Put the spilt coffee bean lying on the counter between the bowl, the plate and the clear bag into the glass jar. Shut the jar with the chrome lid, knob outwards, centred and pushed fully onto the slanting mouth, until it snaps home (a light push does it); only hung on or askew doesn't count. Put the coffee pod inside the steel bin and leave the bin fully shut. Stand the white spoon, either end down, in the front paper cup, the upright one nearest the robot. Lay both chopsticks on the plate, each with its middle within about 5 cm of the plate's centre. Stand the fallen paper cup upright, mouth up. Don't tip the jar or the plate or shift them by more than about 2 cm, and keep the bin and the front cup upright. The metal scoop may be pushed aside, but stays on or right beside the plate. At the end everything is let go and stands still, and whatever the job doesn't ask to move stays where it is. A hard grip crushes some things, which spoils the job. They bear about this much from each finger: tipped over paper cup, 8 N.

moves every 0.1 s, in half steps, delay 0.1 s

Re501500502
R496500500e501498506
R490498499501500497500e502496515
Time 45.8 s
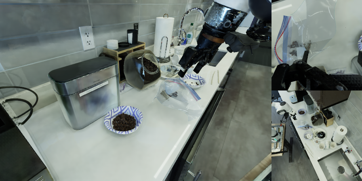C533 R548553361477596516418490443088e648453278

R483498498504502495500e502494527
R474496499506502494500e501490538
R463494500509504495500e498488549
R454494504509504495500e492486558
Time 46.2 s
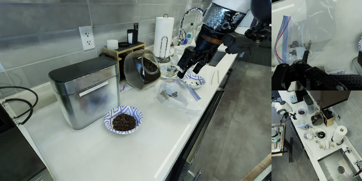C533 R547554360479596518418493443088e649452280

R446494506510504494500e485486566
R438496505513504495500e477484573
R431498508516504496500e469486575
R423500507520506498500e461486577
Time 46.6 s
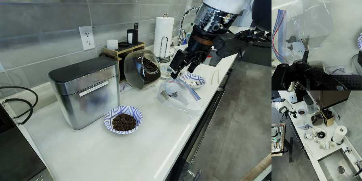C533 R540553360482595525417499444088e648451288

R416502507521506500500e453488575
R408504504523504503500e445490573
R403504503526502506500e435494567
R397504501528502509500e428496560
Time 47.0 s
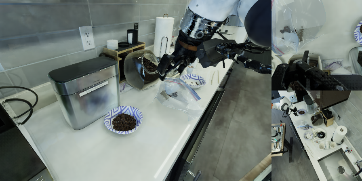C533 R530554359483592536416505445088e643449297

R391506495529500511500e421498552
R387506491530498515500e416502543
R384506486529496518500e413504534
R382504483531494522500e412506523
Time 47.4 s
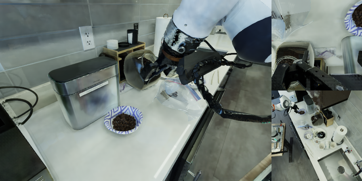C533 R516555357477584549417509445088e635449304

R382502475529490523500e411508514
R383502468528488525500e414510503
R384500463525486527500e416512495
R389498460523484528500e421514487
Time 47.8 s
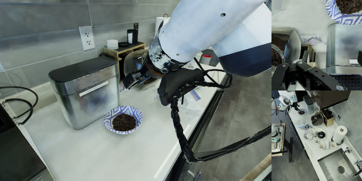C533 R501556352465573559419508442088e624450306

R395498457520482528500e427514484
R401496453518482524500e433514480
R409494451516480523500e440514477
R417492451512482521500e447514473
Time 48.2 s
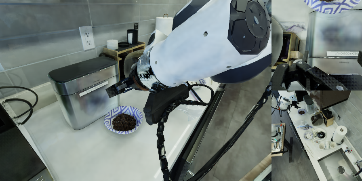C533 R488556345451561562424504435088e615451304

R428490456511482519500e456512472
R440490463509484516500e463510473
R449490472508488514500e471510477
R462492482505492509500e478508485
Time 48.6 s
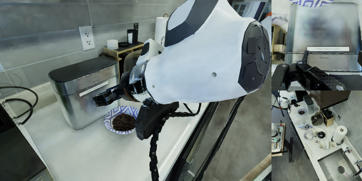C533 R479556337441553560429501429088e610453301

R473492493504494507500e485506490
R481492499502496503500
R486492499
R487492501
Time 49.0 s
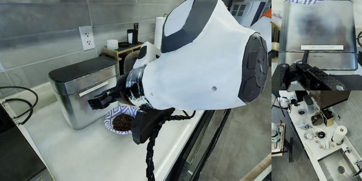C533 R477556336438551560431501428088e608453300

R488494500
R488496500
R493498500
R496500500
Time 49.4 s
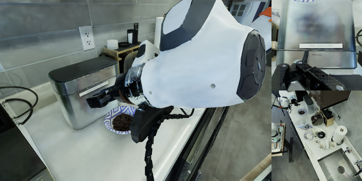C533 R475555336437551559431501427088e608453300

hold
hold
hold
hold
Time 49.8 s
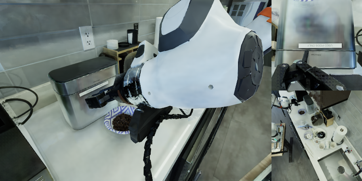C533 R475555336437550559432500427088e607454300

hold
R499498505500500500460
R495498512500500500460
R489498529500500500460
R482498545500498500460
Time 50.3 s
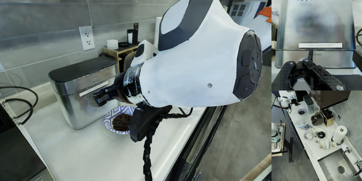C533 R475555337437550559432500427069e607454300

R477498560500498500460
R474498568498498501460
R472498571498498501460
R468498569500498500467
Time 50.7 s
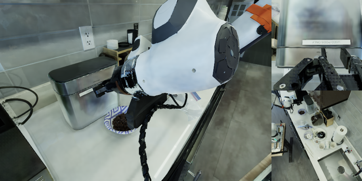C533 R472554345436550558432500426028e604455300

R469498555500500500477
R471498537500500500488
R473496522
R477494516
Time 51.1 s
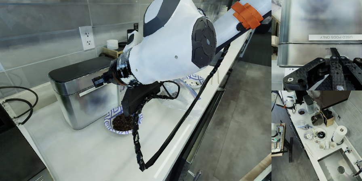C533 R469553353436550558433500426000e600456301

R484488512
R492482509
R497478506
R499476505
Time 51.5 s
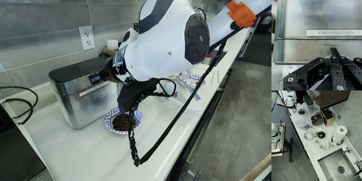C533 R466551354435549558433500426000e599457300

R500468507
R499462510
R491448517
R483432526
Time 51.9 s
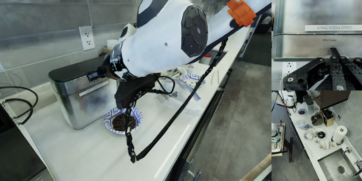C533 R465549354435550558433499426000e599457301

R474418538
R468414544
R461418548
R455422551
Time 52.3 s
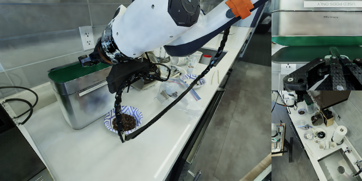C533 R460538358436550558432499426000e599457302

R447434556
R438448561
R429466566
R423482567
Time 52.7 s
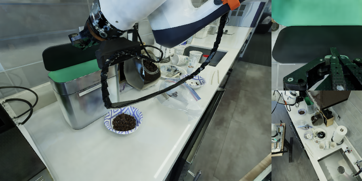C533 R454527366435550558432498426000e597458304

R426496561
R434504554
R448508541
R461506532
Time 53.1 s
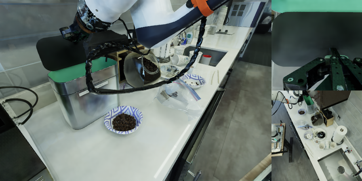C533 R446525373436550558433499426000e590463305

R475502521
R486500515
R493498511
R496500509
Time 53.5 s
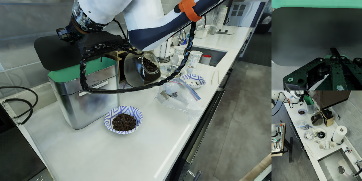C533 R441526376435549558433499426000e585466306

R498500508
R498502508
R498502508
R500502507
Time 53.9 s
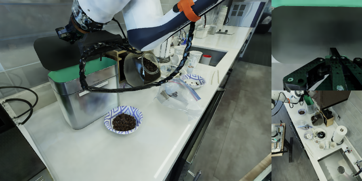C533 R441526377435550558433499426000e585466307

hold
hold
hold
hold
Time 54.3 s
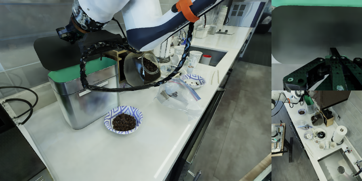C533 R441526377436550558433499426000e585466308

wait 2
R520502507498506501540
R538506515497510502540
R586514534492520507540
R630522545489530509540
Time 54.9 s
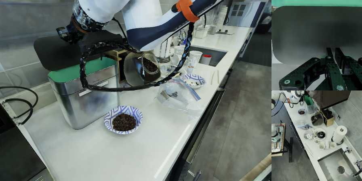C533 R442526379437550559431499427018e586466307

R671526554484538512540
R698526555480542514540
R706528557477544516540
R708532558475544517535
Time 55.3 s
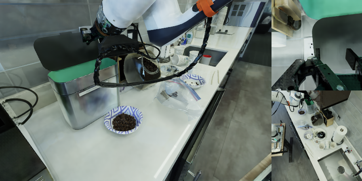C533 R457529389444549567421494439052e591462307

R702538566471550519525
R692540574469558522515
R679540584467562523506
R667540591467566526500
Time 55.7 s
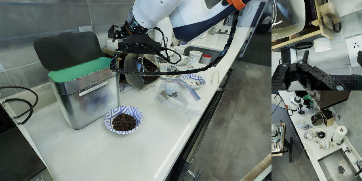C533 R488533406462553575408481467087e605455310

R659542600467568526500
R653544606467570526500
R649544608468570528500
R645544613469570527500
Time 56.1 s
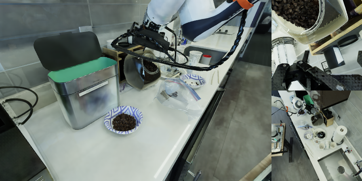C533 R511538425482562577405468504087e609454313

R641544617470570524500
R637542622473568522500
R631540628474568519500
R626540631476568518500
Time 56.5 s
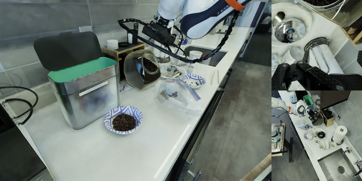C533 R534543443500573568419460543087e606456318

R619542630478560515500
R614542631484552512500
R611544630487544510500
R611546630488540507500
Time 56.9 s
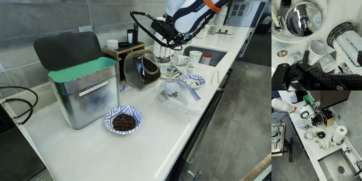C533 R553549462512581557440460570087e600462327

R611546633486538508500
R609544634486538508500
R604548634487538510500
R600554634489538509500
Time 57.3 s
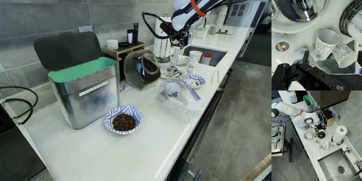C533 R569556478517586549455463581087e597470339

R573560611493526504500
R549562589497514502500
R521552561499506498500
R507538540
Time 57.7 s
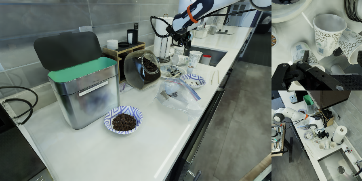C533 R584567495521589541469466589087e598483354

R500514523
R497496515
R501486509
R504484507
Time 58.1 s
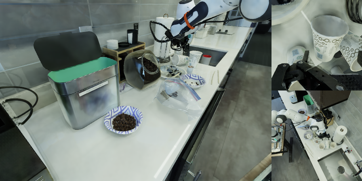C533 R584572498522589541468467589087e597488358

R507486505
R506488503
R506492503
R503494501
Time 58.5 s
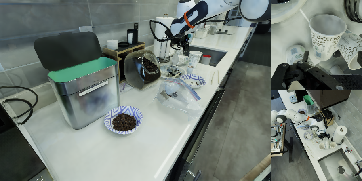C533 R584571499522589541469466589087e597488358

hold
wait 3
R500508500
R501516502503502501500
R499536505506500499500
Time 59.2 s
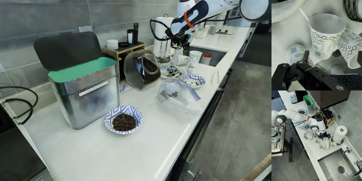C533 R584570499522589541469467589087e597489359

R499556510509500495500
R500568516510498494500
R504572519510498494500
R508564523509498495500
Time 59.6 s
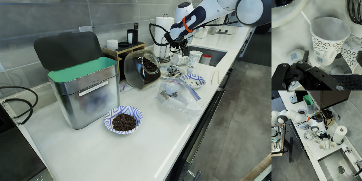C533 R584577500522588542469466589087e596492360

R513552527509498495500
R515540530508500498500
R514534533508500498500
R510530533506498499500
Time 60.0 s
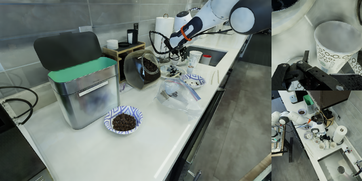C533 R585586501524587543469465588087e595496362

R507528533506498499500
R506530531
R509534527
R507532521
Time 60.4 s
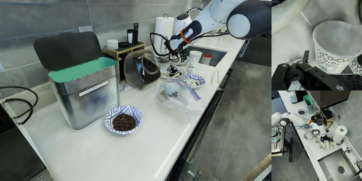C533 R587589505523587544469464588088e596500365

R507530517
R506524510
R506522506
R504520502
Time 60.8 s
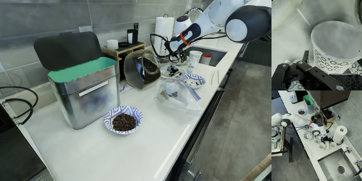C533 R587591507523586545469463587088e597503366

R505518501
R504518500
R504518500
R503516498
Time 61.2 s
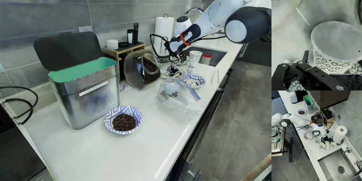C533 R587591508523586545468462587088e597504367

R505514497
R506512494
R505510493
R501502495
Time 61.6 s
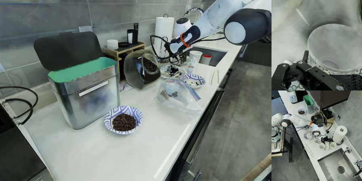C533 R588594508523586545468463587088e597505367

R499486498
R499486498
R499486498
R499486498
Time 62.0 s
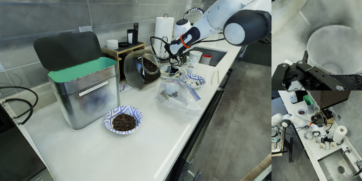C533 R588595508524586545468463587088e597506367

R499488498
R499488498
R497488499
R498488497
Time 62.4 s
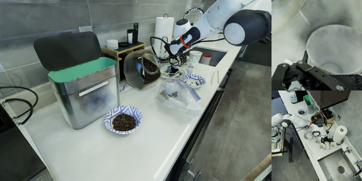C533 R588594508524586545468463587088e597505367

R498492497
R500496496
R500500496
R501502497
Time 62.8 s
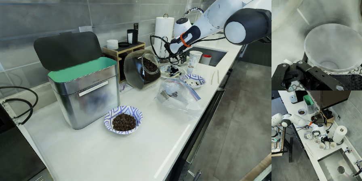C533 R588593508524586546468463587088e597505367

R501504497
hold
hold
hold
hold
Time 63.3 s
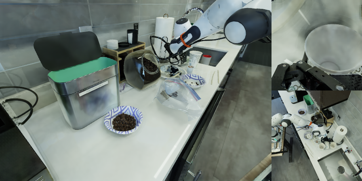C533 R588593508524586545468463587088e597505367

hold
R500498500500500500495
R500498500500500500495
hold
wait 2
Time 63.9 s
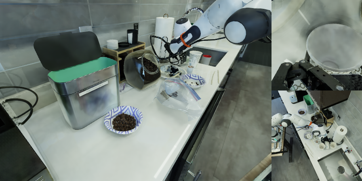C533 R588593508524586545468463587082e597504367

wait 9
R497500499499498503500
R494500497499498505500
R485502495495494512500
R478502494492492518500
R474504494488488528500
R474506494484484537500
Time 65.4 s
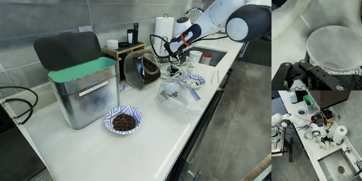C533 R585593506520588544469463588082e599503367

R476506495483482542500
R477506497482480545500
R477506497482480545500
R476506498483480547500
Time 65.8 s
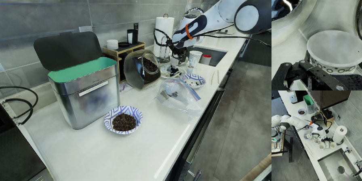C533 R581594505499593536469465588082e607500370

R475506501483482547500
R477508504484482548500
R478502506485484546500
R478498510487486542500
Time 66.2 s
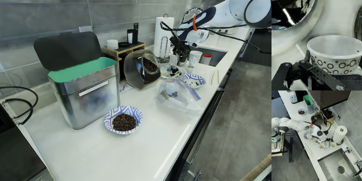C533 R576594501476594525469468589083e615500372

R479490512490488535500
R478484515495490531500
R479480512496492533500
R483476510496492533500
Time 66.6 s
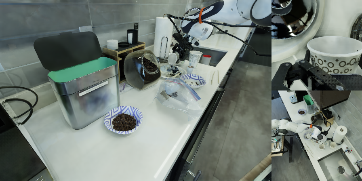C533 R572590499460590517468469590083e621500374

R491476508494492533500
R497472506494494533500
R499470505495496535500
R498470504495498535500
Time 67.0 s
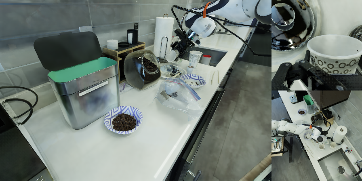C533 R568584496447584511468469589083e625500374

R497470502496504533500
R496468500495510531500
R494468497496514530500
R493470492495516528500
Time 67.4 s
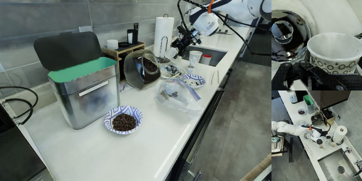C533 R564578495435576508473468591083e628499374

R484470493493528532500
R475472496492538534500
R462476499489546536500
R458482499486552536500
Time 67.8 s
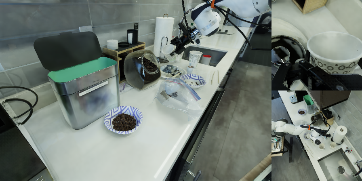C533 R558572493426566511485468594083e630495373

R456488500483554535500
R460492502481556536500
R458504508481558536500
R460514514482556533500
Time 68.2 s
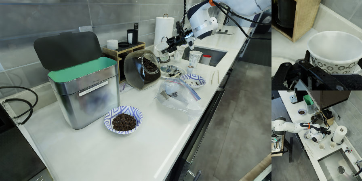C533 R543566491417550526515476596083e629490370

R458530519483554531500
R458544527483552531500
R459556537485550530500
R461566545485550530500
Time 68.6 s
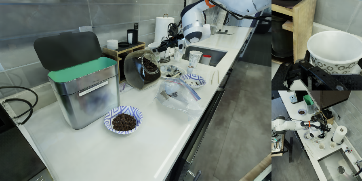C533 R529564488417539540539488591083e627491370

R478564554487544526500
R494560559489538520500
R517556557493528511500
R529550555493522504500
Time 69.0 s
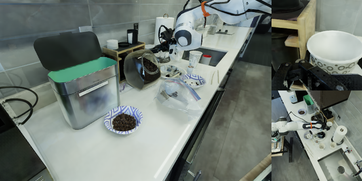C533 R520567488419531550552498586083e625497373

R533546546494518501500
R533544541495518499500
R534542538495516499500
R535544537495516499500
